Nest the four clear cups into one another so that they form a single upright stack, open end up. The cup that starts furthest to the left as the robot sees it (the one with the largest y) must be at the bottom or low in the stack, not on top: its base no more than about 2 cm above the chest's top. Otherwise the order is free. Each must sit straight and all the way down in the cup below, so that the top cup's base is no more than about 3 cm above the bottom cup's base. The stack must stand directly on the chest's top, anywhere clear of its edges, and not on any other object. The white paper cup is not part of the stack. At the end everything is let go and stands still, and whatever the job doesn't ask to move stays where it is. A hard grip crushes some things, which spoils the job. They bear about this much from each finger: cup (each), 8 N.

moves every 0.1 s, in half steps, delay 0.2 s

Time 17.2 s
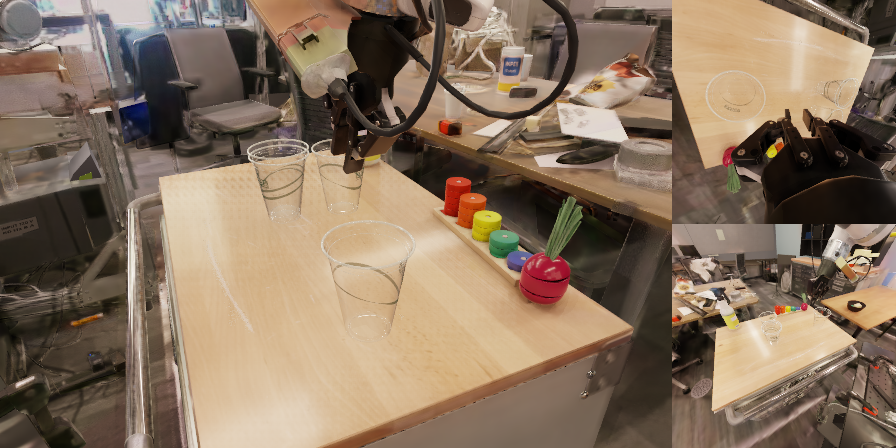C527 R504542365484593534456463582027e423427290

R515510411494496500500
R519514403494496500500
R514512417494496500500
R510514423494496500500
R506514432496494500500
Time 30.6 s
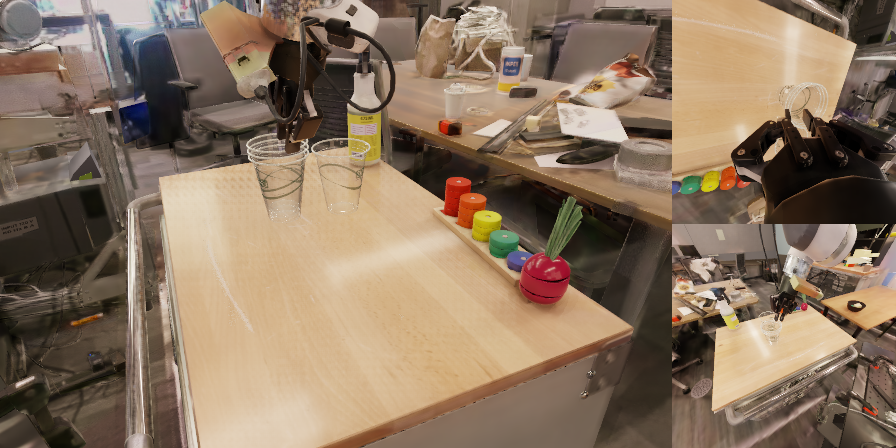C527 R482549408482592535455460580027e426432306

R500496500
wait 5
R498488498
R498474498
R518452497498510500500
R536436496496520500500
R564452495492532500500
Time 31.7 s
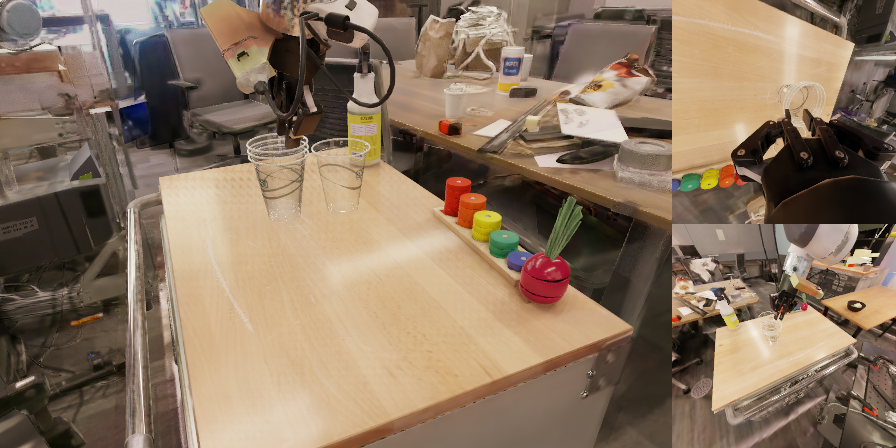C527 R482546409483592537456460580027e426432305

R580472494490536503500
R574494496488532503500
R568518498488528505500
R558532505488524503500
R553538509490520503500
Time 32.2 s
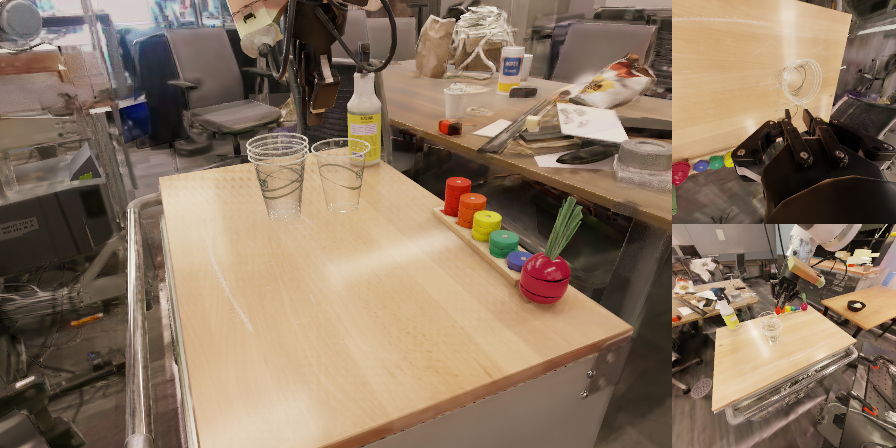C527 R493539407491592537472461588027e426431304

R549538511492518500500
R547532514492516500500
R541526512494512498500
R537522512494510498500
R533522512494508498500
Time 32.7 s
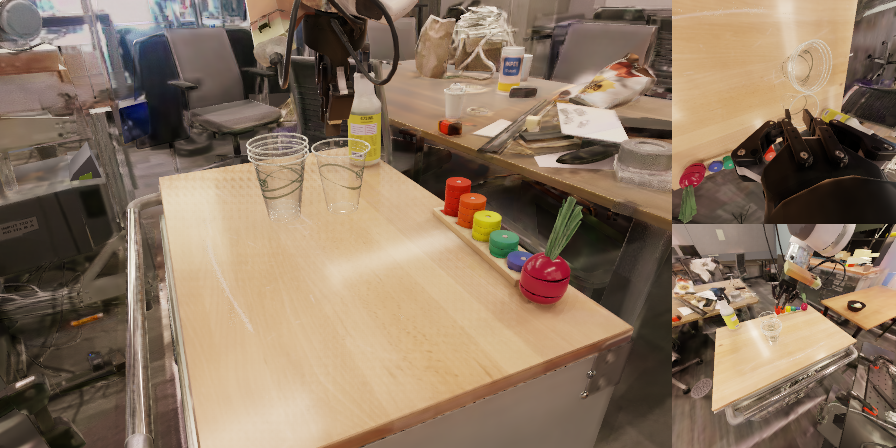C527 R498544407492593536481464591027e428433306

R533524510494508498500
R533526510494508498500
R533526510494508498500
R529522511496506498500
R525518511496506498500
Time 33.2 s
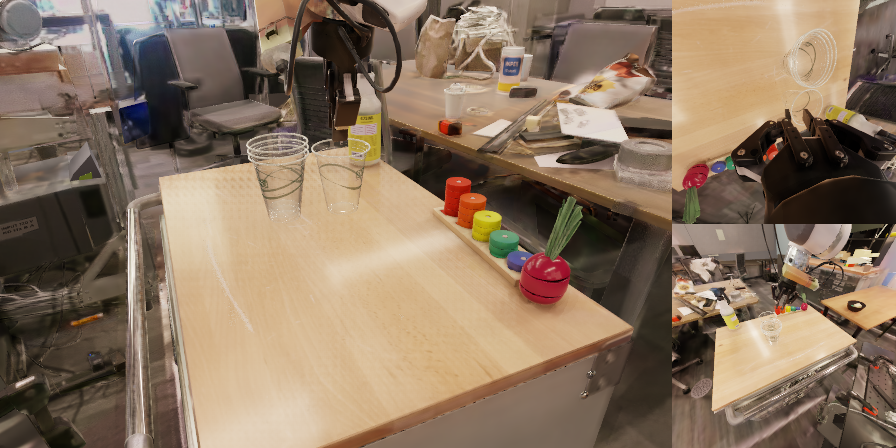C527 R500546407493593535484464592027e430434308

R523514511496504498500
R521512511496504498500
R521510511496504498500
R519510511496504498500
R516510509
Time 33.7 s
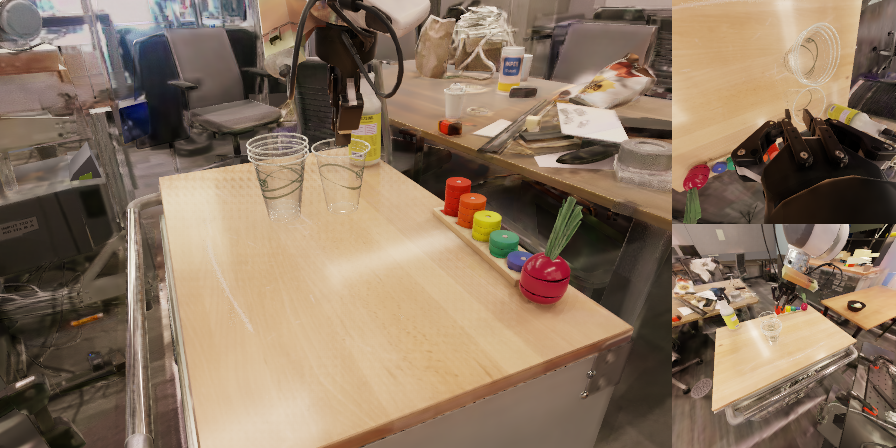C527 R501547407493594535485465592027e431435309

R512510507
R506506504
hold
R496498500
R494496500
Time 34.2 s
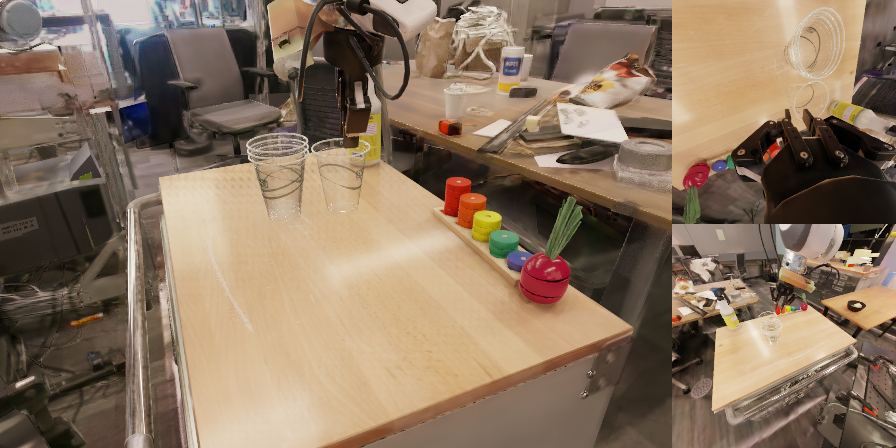C527 R504549408495594533486466593027e432436311

R494496498
R496496496
R498496496
R498496496
R498496496
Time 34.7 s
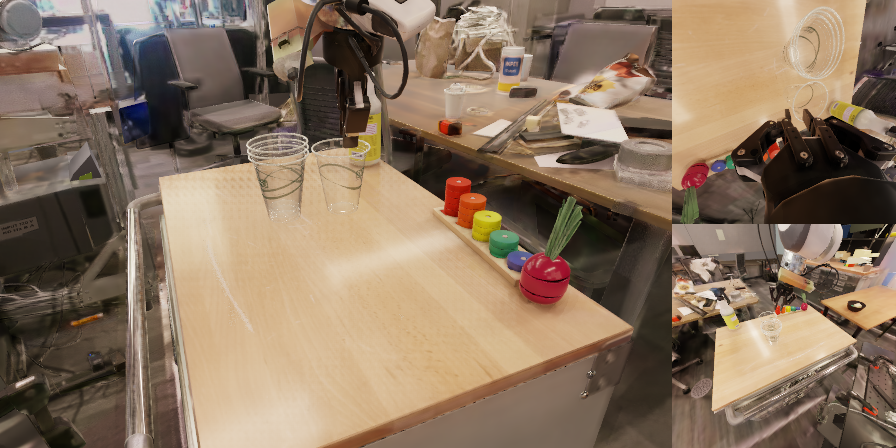C527 R504548409495594533486466593027e432437311

R496496496
R496496496
R496498496
R496498496
R496500496
R496500496
R496502496
R496502496
R492516502
R490528509
R491548518
R493566528
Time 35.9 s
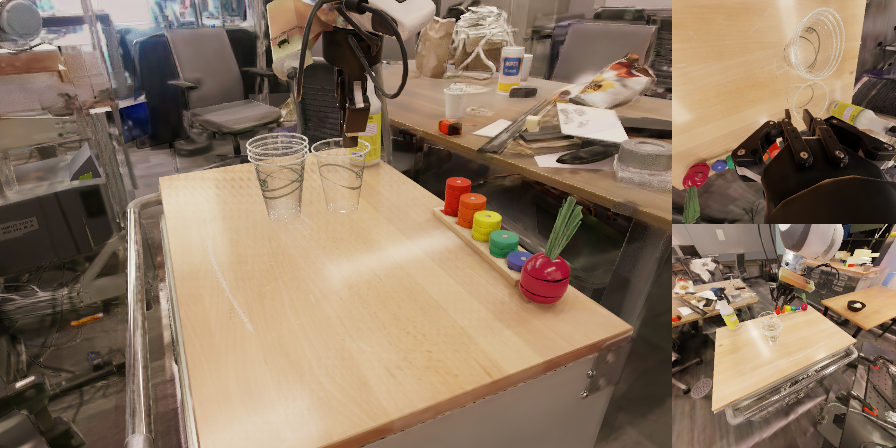C527 R503549408494594533486467593027e432437312

R500574534
R502574538
R506554534504502498479
R510532530506500498479
R511516527506500500483
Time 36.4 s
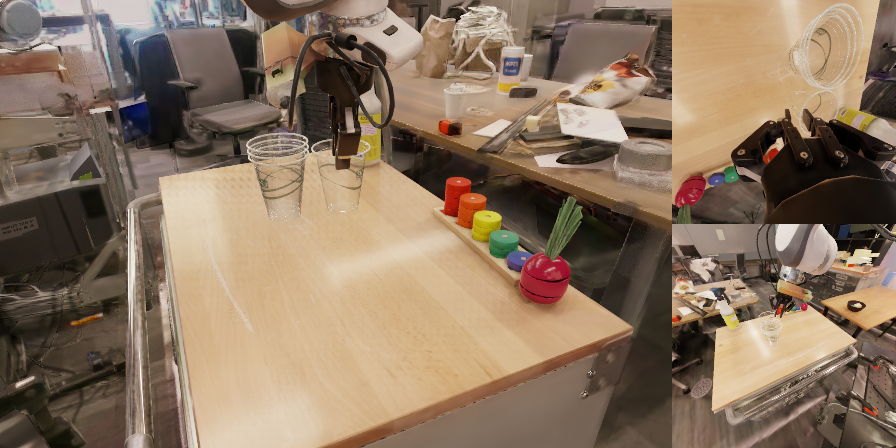C527 R501559410494595531485469594024e433439315

R513506525506500500493
R513506525506500500500
R513506523506500500500
R511508521
R509510516
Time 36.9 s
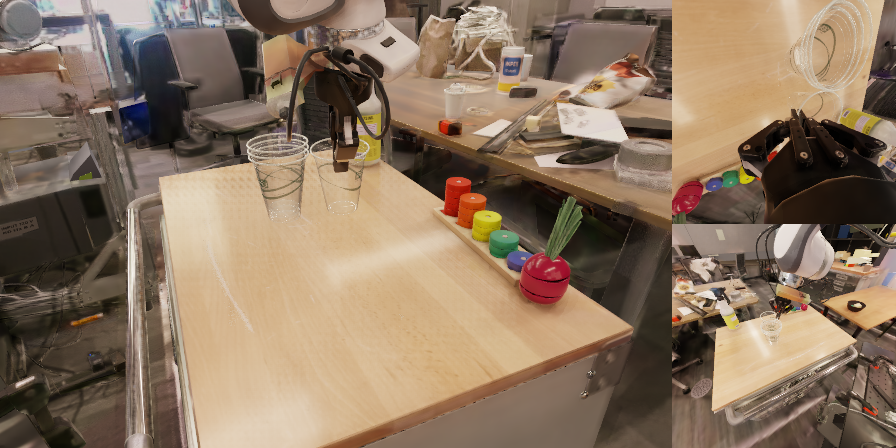C527 R501560411495595532486468594007e434440316

R509508510
R506504504
hold
R500496504510500501500
R496494508518500503500
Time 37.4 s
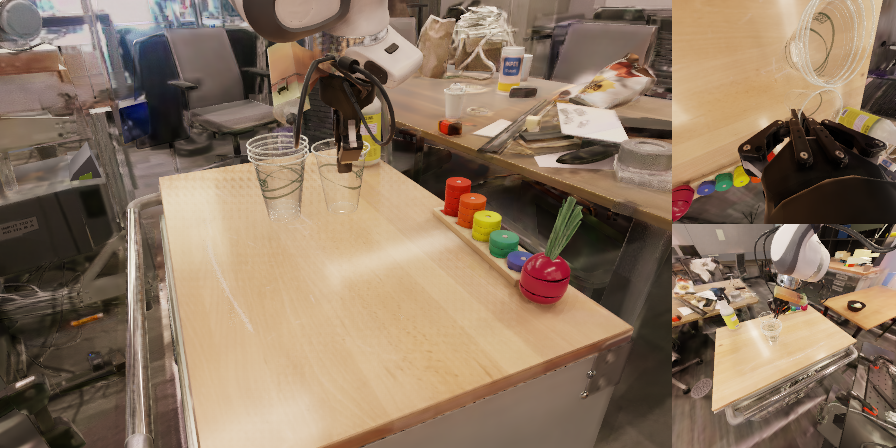C527 R502561413495594533486466593007e436442318

R495496512522500503500
R493498510524500503500
R489500513520500503500
R485498515518500503500
R485492519512500501500
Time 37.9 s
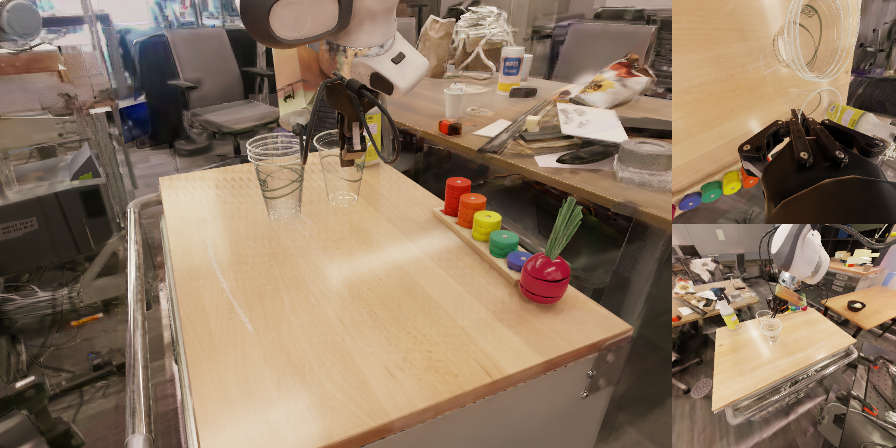C527 R503560418493588547487453587007e438443317

R485484521508500500500
R489460517
R493438510
R496402502496500500500
R494372496492500500500
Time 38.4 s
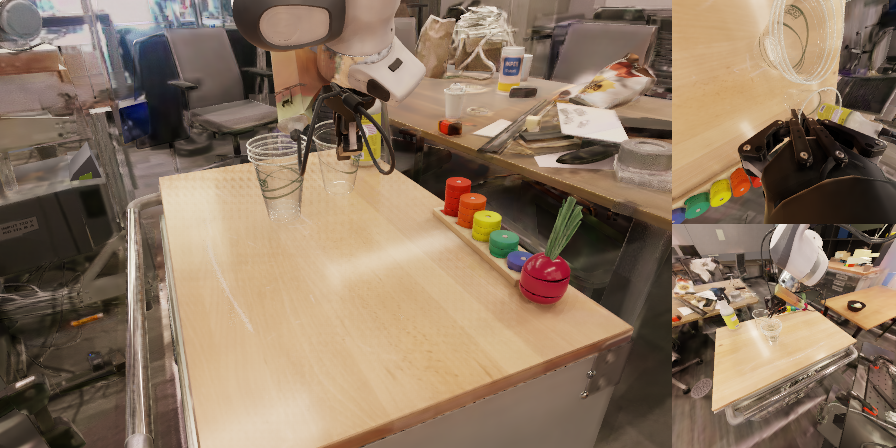C527 R502557422493585553487447584007e438442315

R489348491486500503500
R489338485484502503500
R468344470480502503500
R452356456480504501500
R429408442480504501500
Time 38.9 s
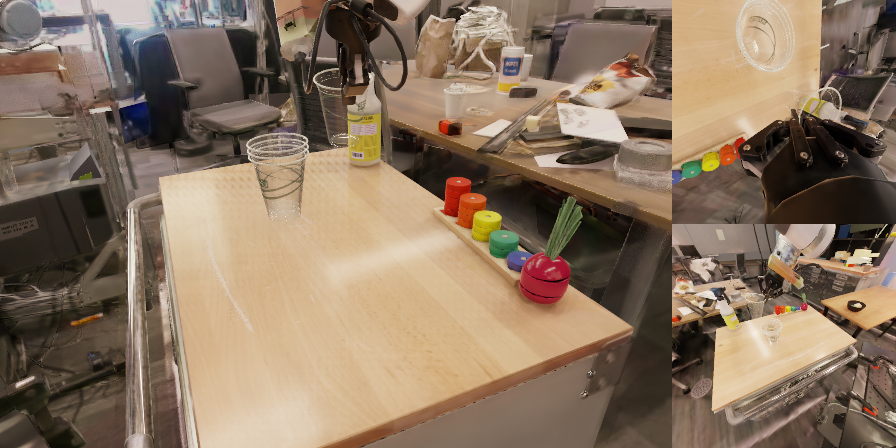C527 R504532425493586550484449585007e433437310

R412454430480504501500
R404494421482504503500
R420512424484504503500
R428518426486504503500
R438514431488506501500
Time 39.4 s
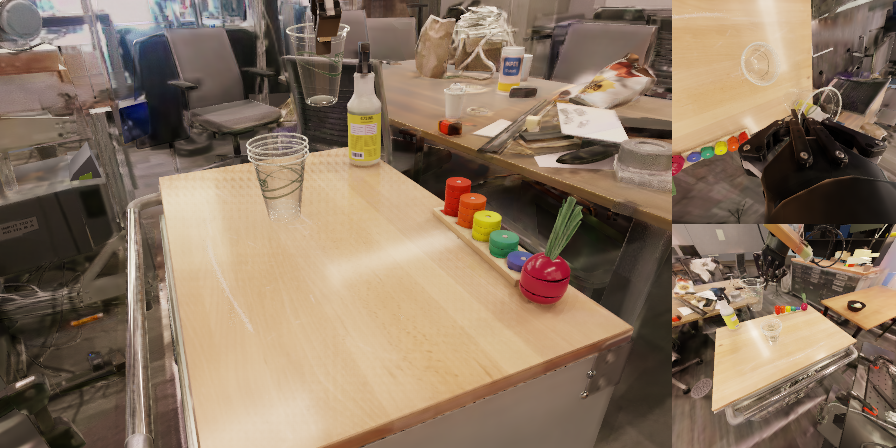C527 R493520420493589545484455588007e425431303

R443512437488506499500
R449508443490506499500
R453506448492506498500
R462504454494506498500
R466504458494506498500
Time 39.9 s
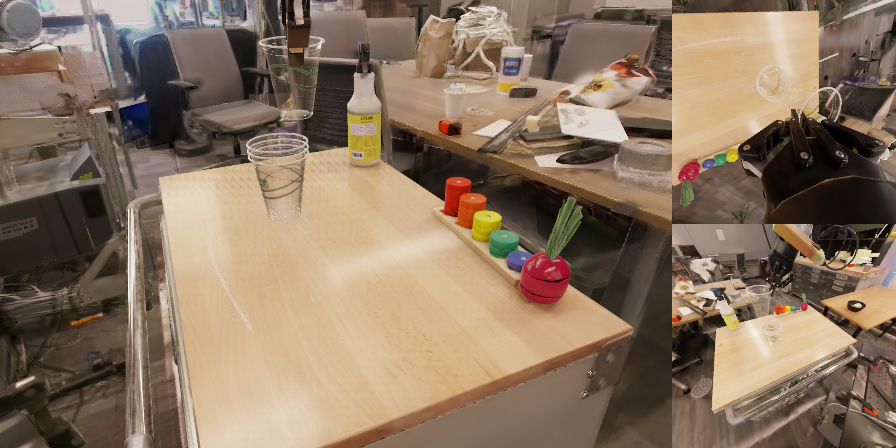C527 R485522414492591541484458589007e420428298

R468504460494506498500
R468504462494506498500
R468504464494506498500
R468504464494506496500
R472502467494506496500
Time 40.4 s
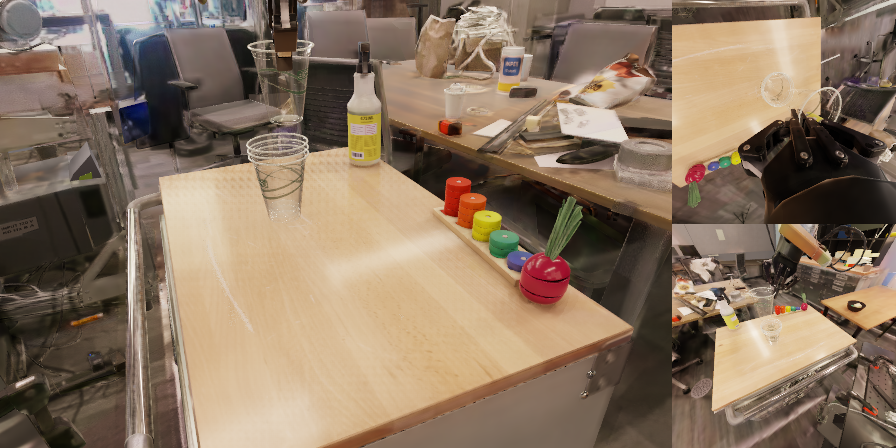C527 R482523411492591540484459590007e418427296

R476502469494506498500
R481500473494506498500
R485500475496506498500
R485500475496506498500
R485500475496506498500
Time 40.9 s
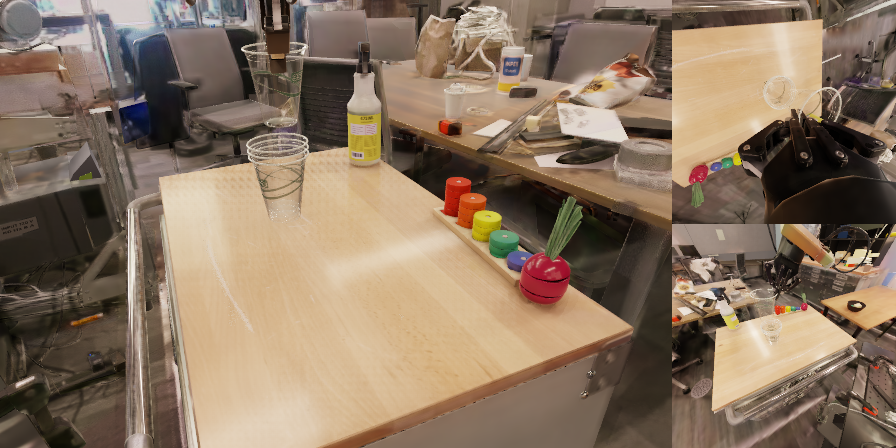C527 R481523410492591540484459590007e417426294

R485500477496506498500
R489498483
R495498490
R502500494
R506502500
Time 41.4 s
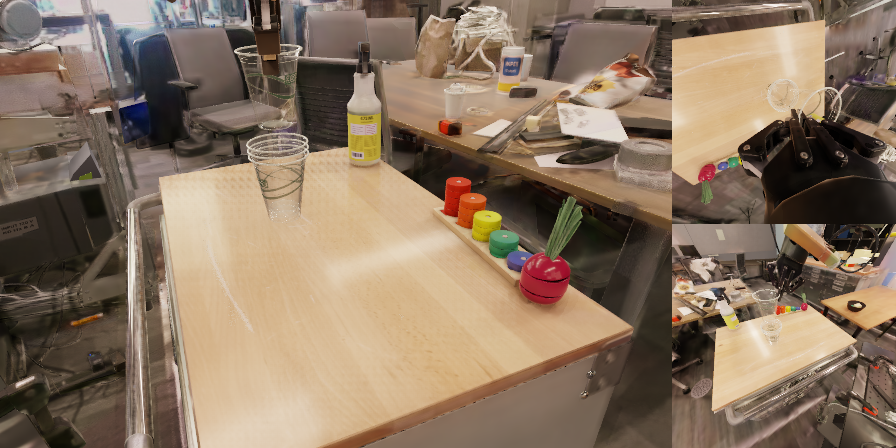C527 R478523407494592538486461591007e415426292

R506502502
R504502506
R502502506
R502502506
R502502506
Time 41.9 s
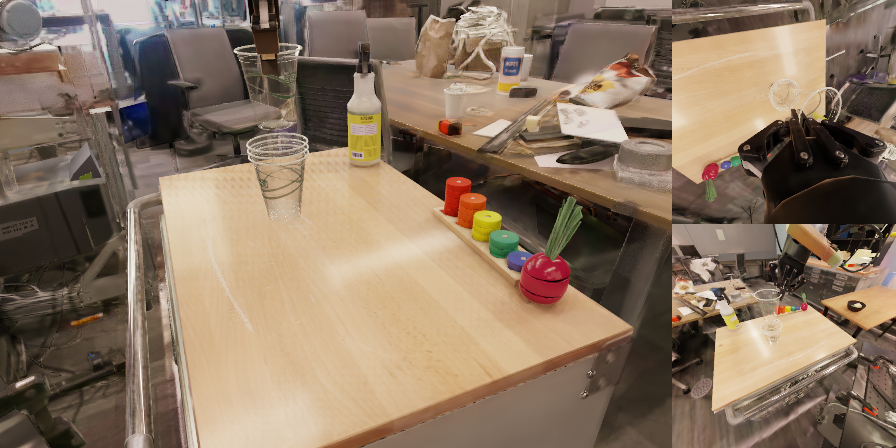C527 R478523406495592538486461591007e414425291

R502502506
R502502506
R504502506
R504502506
R504500506
R502498504
R502498504
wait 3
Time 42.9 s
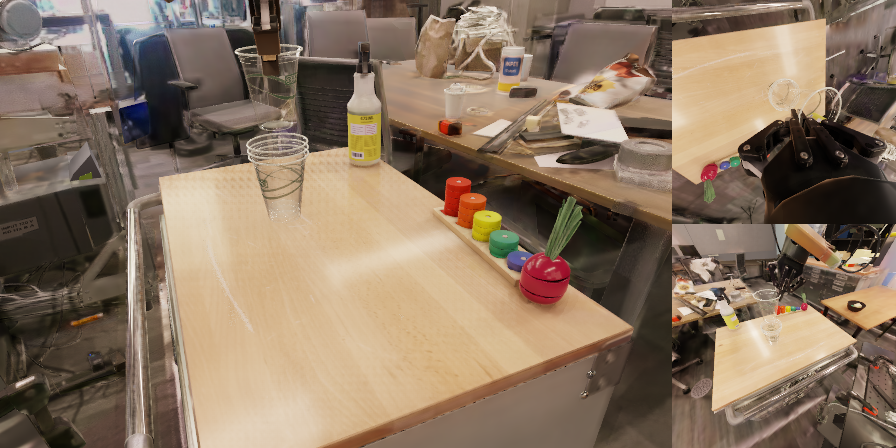C527 R479524407495592538486461591007e415426292

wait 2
R498514500
R500528502
R500556504
R500576506
R496574504
R494572502
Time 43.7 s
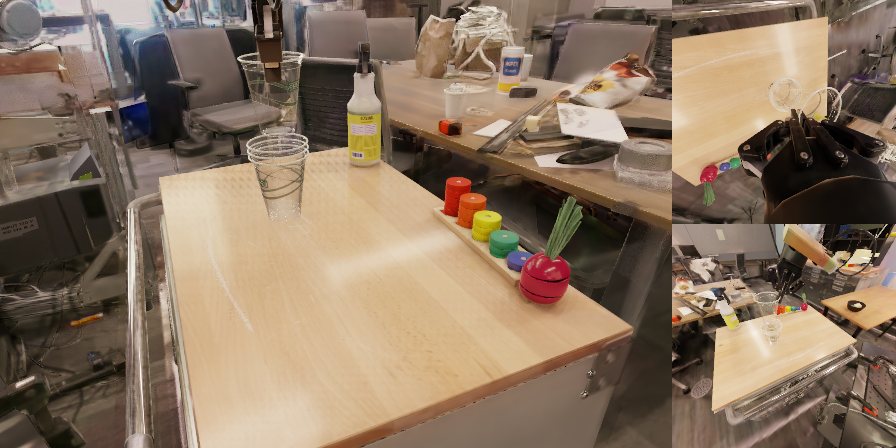C527 R479529408495593537486462592007e416426294

R492560500
R492550498
R490540497
R490534497
R490528497
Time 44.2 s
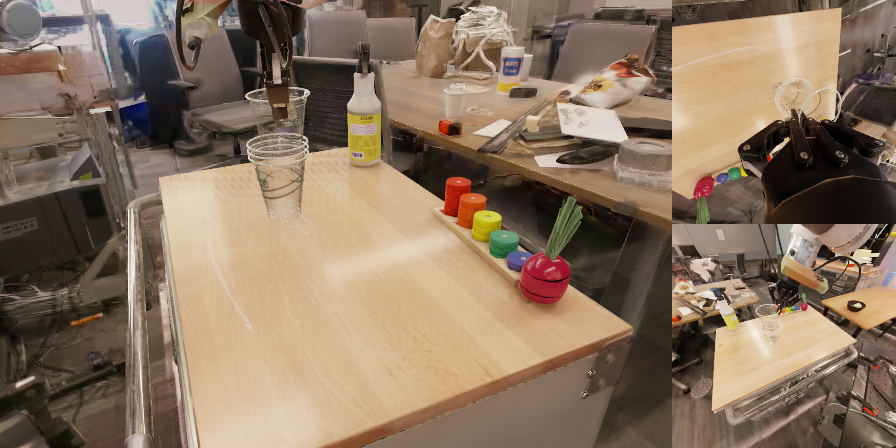C527 R480540408495593537486463592007e420429300

R490520497
R490518495
R490518495
R490520495
R490520495
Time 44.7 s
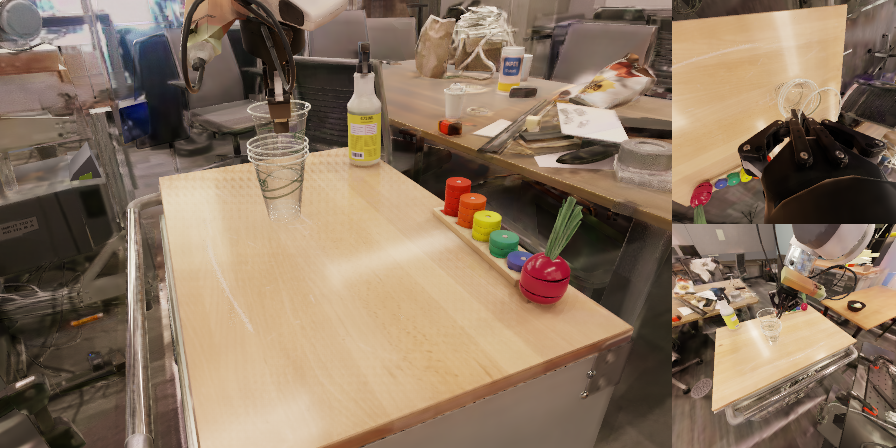C527 R480544409494593537486463592007e421429302

R490516495
R490510495
R490504495504500500521
R490502495504500500521
R492500492502500500518
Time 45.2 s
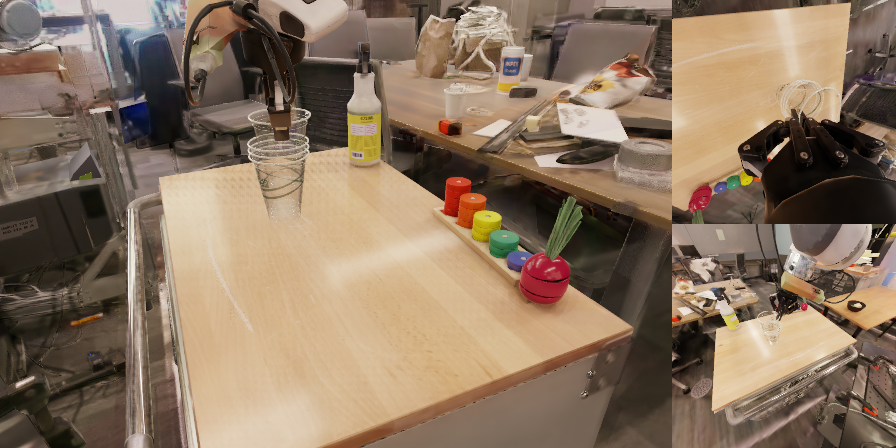C527 R480547409494593537486462592010e422430303

R494498492500500500508
R496496492
R498494494
R500494494
R500494496
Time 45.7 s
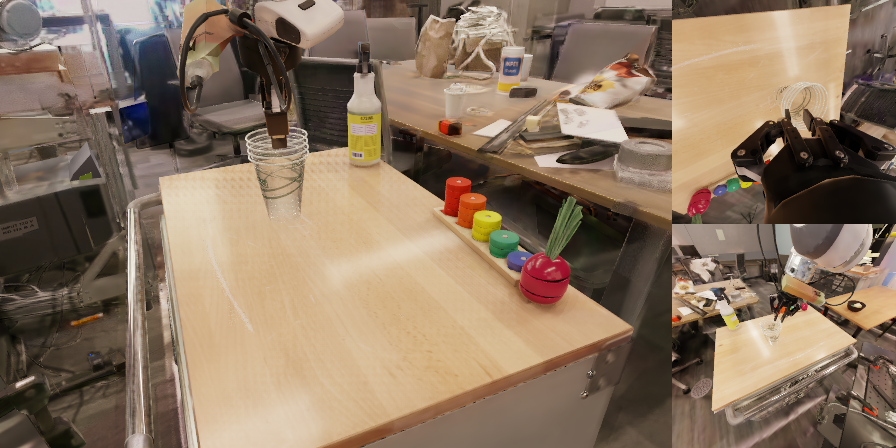C527 R479547408494592538486462591027e422430303

R500496498
hold
hold
hold
hold
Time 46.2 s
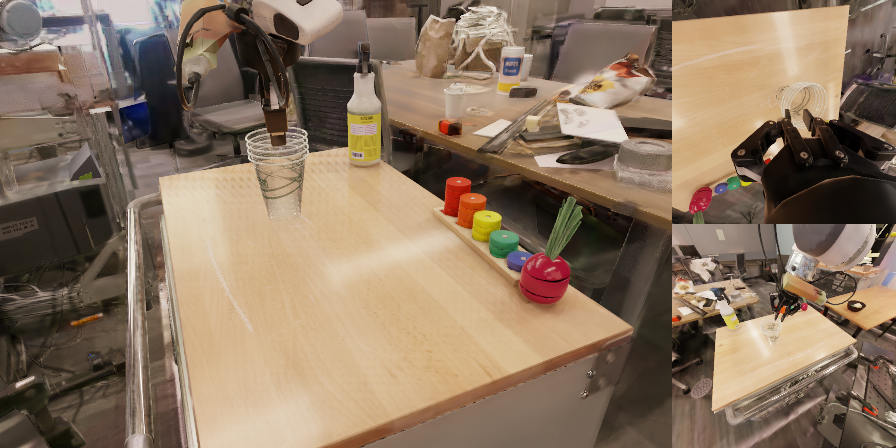C527 R479546408495592538486462591027e421429301

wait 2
R500486500
R500470498496500500500
R501434488486500499540
R503402476478500499540
R510386453474502497540
R516384431472504497540
R518410429478504497537
R517436437482504499527
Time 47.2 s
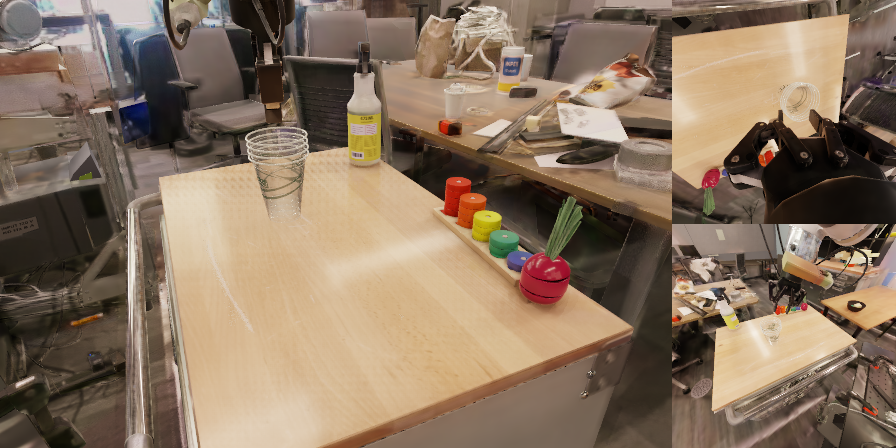C527 R478532403496596528483472595058e417427296

R512466461488504501518
R509486482492504500509
R508498494494504500500
R508500498494504500500
R508500498494504500500
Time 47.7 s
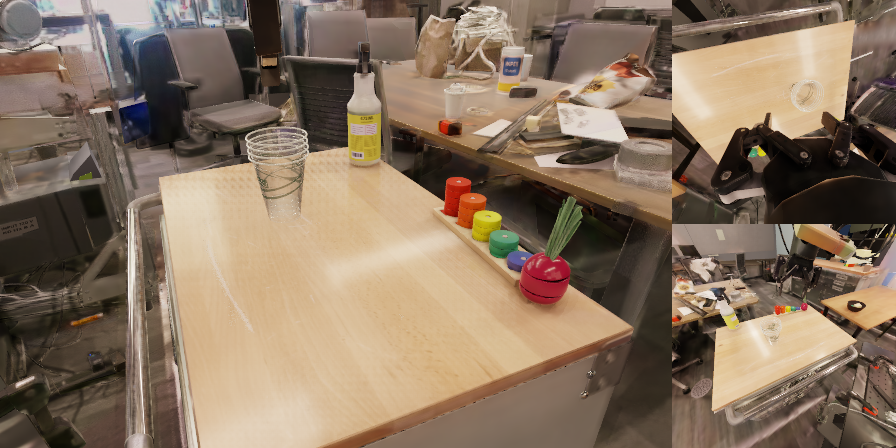C527 R480524395497597522483478596086e413425289

R508500500
R508498502
R506498506
R504500508
R502502508
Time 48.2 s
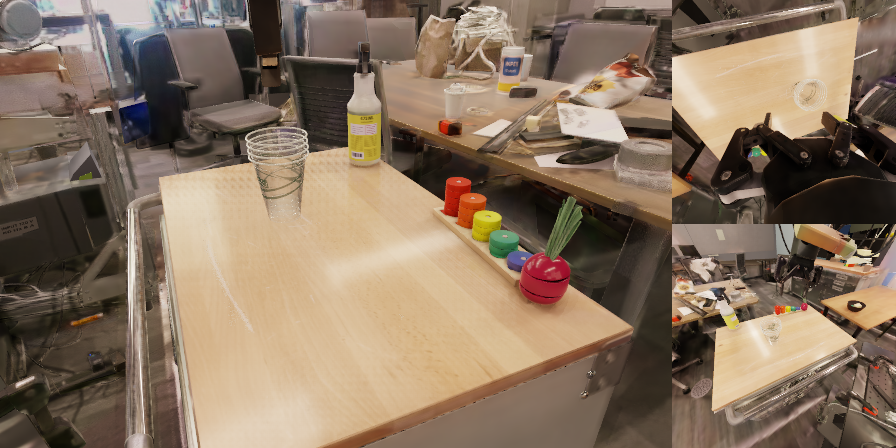C527 R480524394497598520485480597086e414425289

R500504506
R500502504
hold
hold
hold
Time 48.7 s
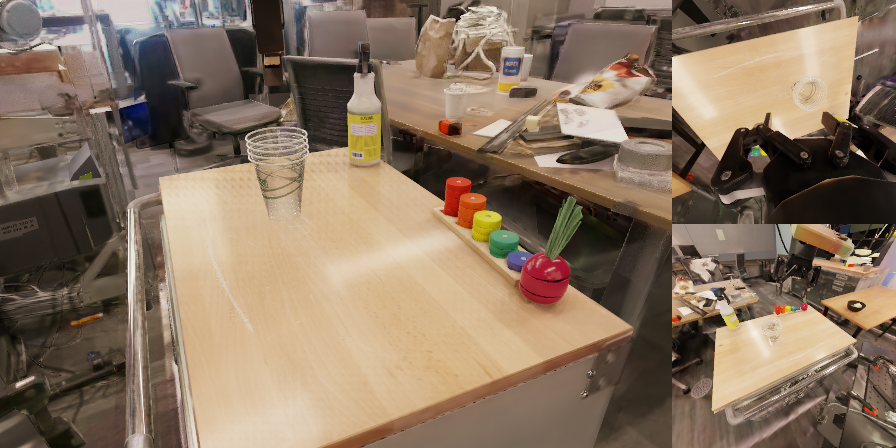C527 R481524395497598520485480597086e414425290

hold
hold
hold
hold
hold
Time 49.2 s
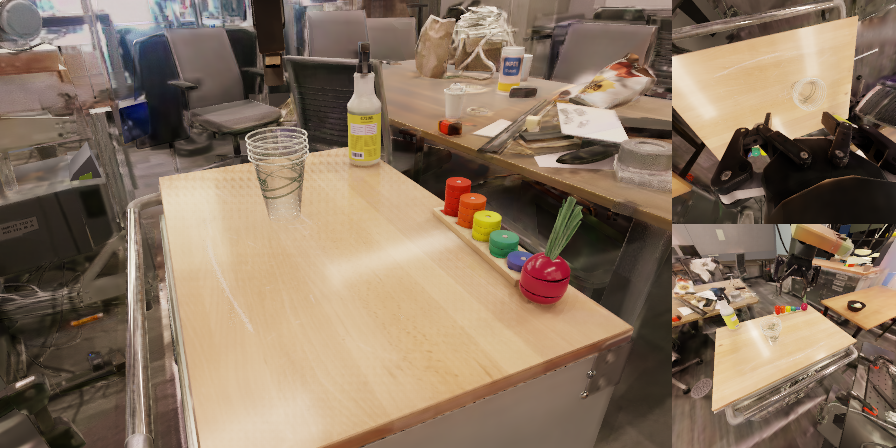C527 R481524395497598520485480597086e414425290

hold
hold
hold
hold
hold
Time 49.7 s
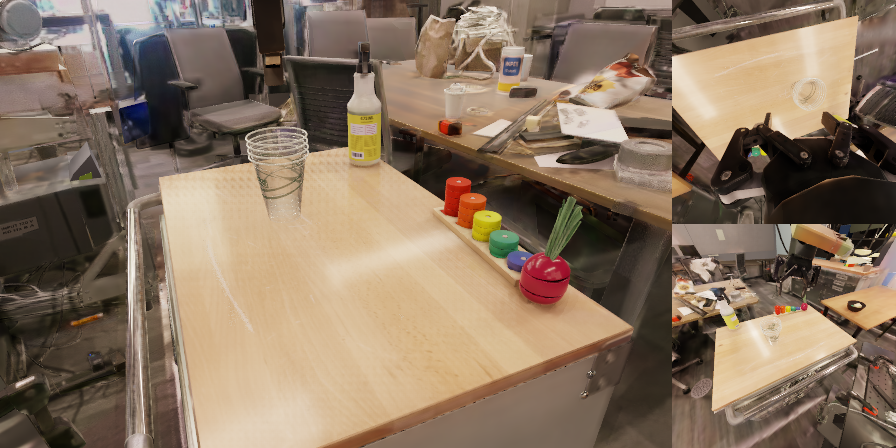C527 R481524395497598520485480597086e414425290

hold
hold
hold
hold
hold
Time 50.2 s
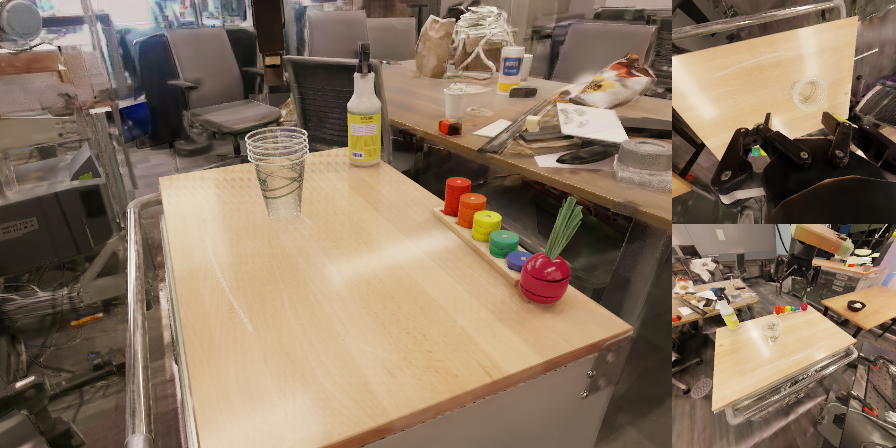C527 R481524395497598520485480597086e414425290

done
